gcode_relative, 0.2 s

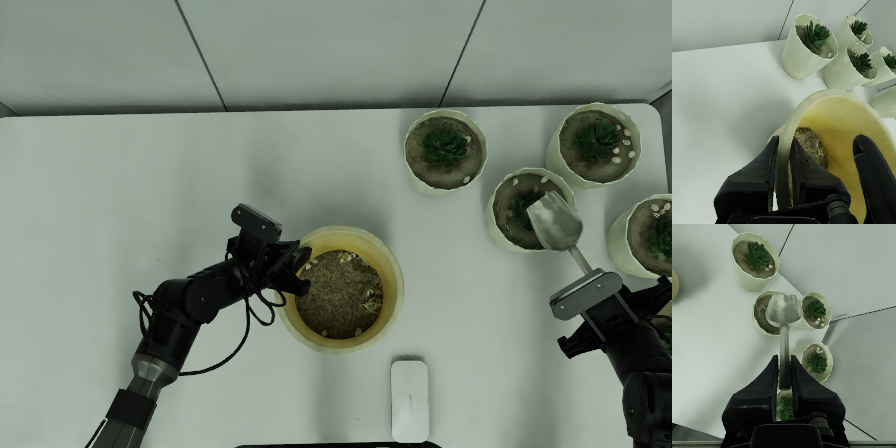R 356 -366 296, 57 -9 -81, 46 -79 41, 11. L 446 12 158, 30 -62 -73, -55 -73 39, 11. Camera 327 -33 1146, 16 -1 -99, -8 -100 0

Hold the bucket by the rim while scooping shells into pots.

T1 G91 G1 X-5.9 Y17.0 Z3.8 A2.5 B-0.1 C-0.7 S0.0
T2 G91 G1 X-0.3 Y-1.1 Z-0.7 A0.0 B0.0 C0.0 S0.0
